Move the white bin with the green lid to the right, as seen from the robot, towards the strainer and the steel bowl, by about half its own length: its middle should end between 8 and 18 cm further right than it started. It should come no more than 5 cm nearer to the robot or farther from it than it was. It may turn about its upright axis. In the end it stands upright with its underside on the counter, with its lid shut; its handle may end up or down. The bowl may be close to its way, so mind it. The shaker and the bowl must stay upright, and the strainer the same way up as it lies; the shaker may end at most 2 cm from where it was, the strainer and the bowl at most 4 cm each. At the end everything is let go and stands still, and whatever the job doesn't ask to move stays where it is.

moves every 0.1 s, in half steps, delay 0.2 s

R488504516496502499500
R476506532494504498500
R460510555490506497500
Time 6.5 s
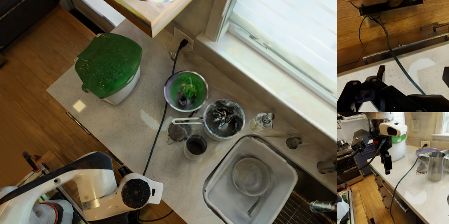C573 R465745256483598508447484583083e367648211

R448512571486510495500
R451510563488510493500
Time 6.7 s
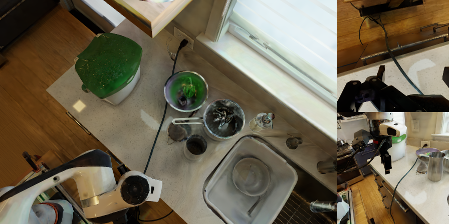C573 R463746258482598507448485584083e367648212

R447510563488510489500
R443510560488512489500
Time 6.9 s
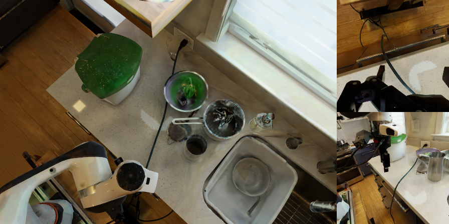C573 R459747264482598503449488585083e367648213

R437510563489512487500
R451504543491510488500
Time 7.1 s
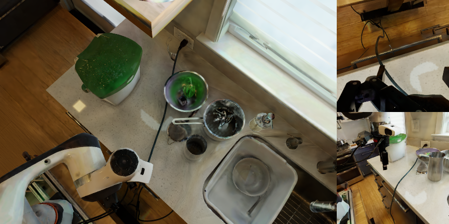C573 R456748269483599500450492586083e366648213

R448504544491510488500
R445506544491512488500
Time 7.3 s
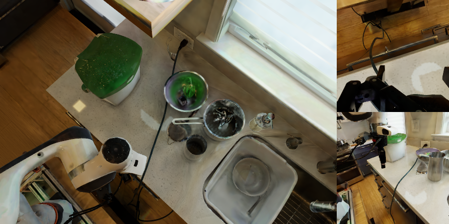C573 R451749274485599497452496587083e365648214

R437508553489512487500
R450506541494510488500
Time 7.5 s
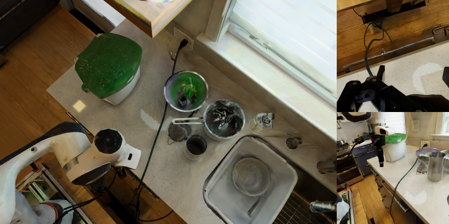C573 R447750278487599494453499588083e363648214

R446506543494510488500
R442506545494512488500
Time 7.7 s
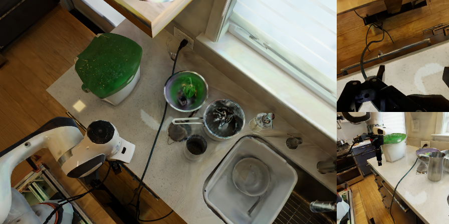C573 R443751282489599491455503589083e362648214

R432506552492514487500
R445504541495510489500
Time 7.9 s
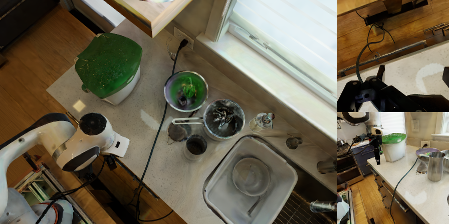C573 R439751285491599489456506590083e362648214

R444506543497510488500
R440506545497512488500
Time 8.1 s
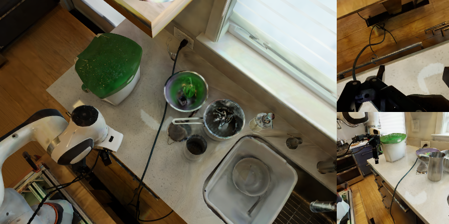C573 R435752289493599486458510590083e361648215

R431508551495514486500
R443506540498512489500
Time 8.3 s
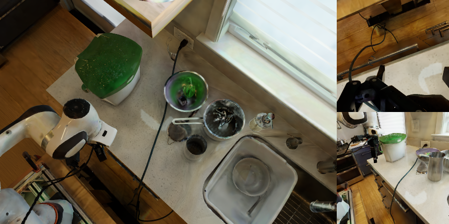C573 R431753292495599485460512591083e360648215

R441506543498512489500
R440508545497512488500
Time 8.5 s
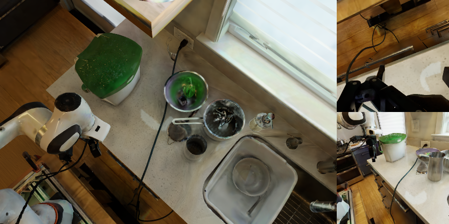C573 R426753296498598483463515591083e360648216

R431510553497514488500
R445508544497510490500
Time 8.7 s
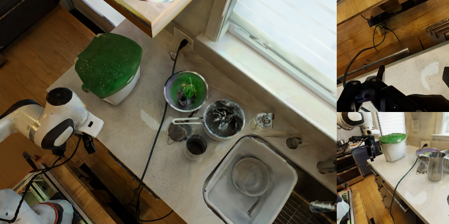C573 R422754299500598481465517592083e359649216

R443508550497512490500
R443506557498514489500
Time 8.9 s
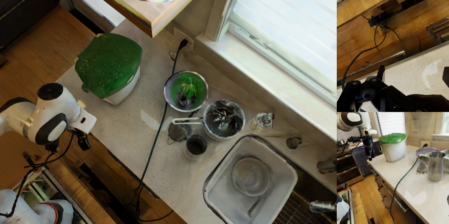C573 R415755302504598480468521592083e358649217

R433508567497516488500
R447506555499512492500
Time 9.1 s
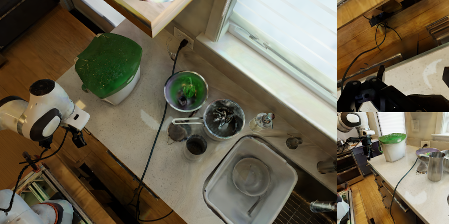C573 R413755304506598479470522593083e358649217

R446506560499512492500
R448506564498514489500
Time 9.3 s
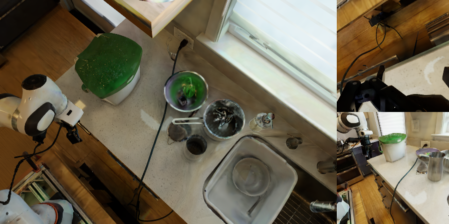C573 R408756308509597478473524593083e358648219

R441506573498516486500
R455506558498512489500
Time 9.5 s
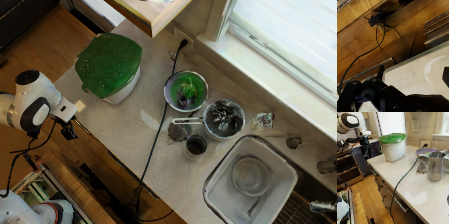C573 R404756312510597477476525594083e359648221

R457506565498512489500
R459506569498514486500
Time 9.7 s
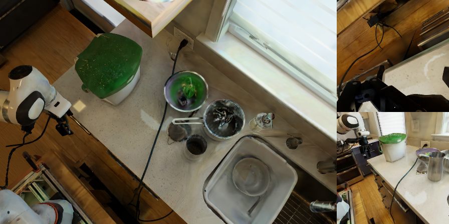C573 R399757316513596477480525595083e360648224

R455506581499516484500
R464504566498514489500
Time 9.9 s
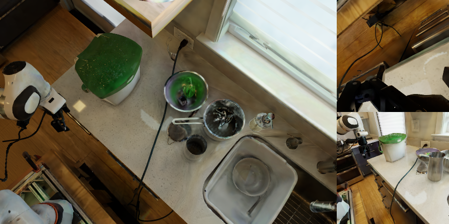C573 R396758320515596477483526595083e361648227

R468504571498514489500
R474504575498518489500
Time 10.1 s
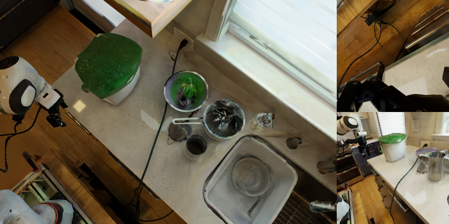C573 R392758325518596477487526596083e363647231

R472502586498520486500
R477502568497516490500
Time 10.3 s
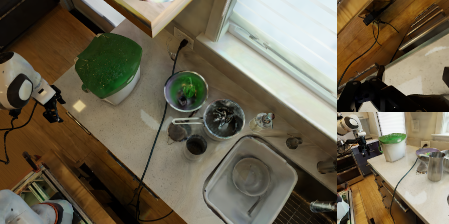C573 R389759330520595477490525596083e366647235

R483502574498518489500
R488502581499520487500
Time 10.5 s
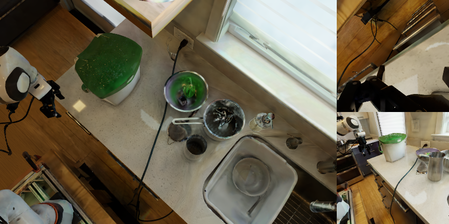C573 R386759335523595477495524597083e370648240

R487502592501522486500
R486502574500518490500
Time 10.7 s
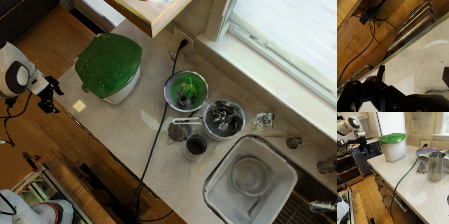C573 R385760340525594477499524597083e374649245

R489506579500518490500
R497504585499520487500
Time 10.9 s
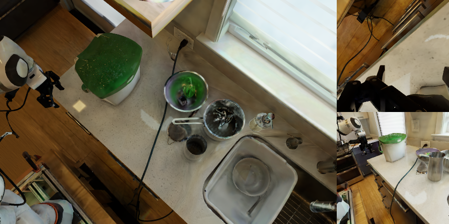C573 R384760346528594478504522597083e378650250

R499504596502522484500
R499504576501518488500
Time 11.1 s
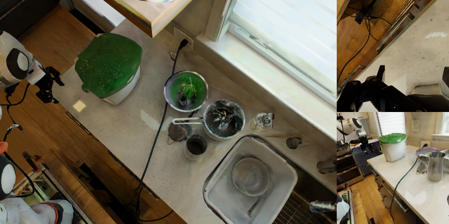C573 R384761351529593478508521597083e382653256

R509506579501520488500
R518506583502520484500
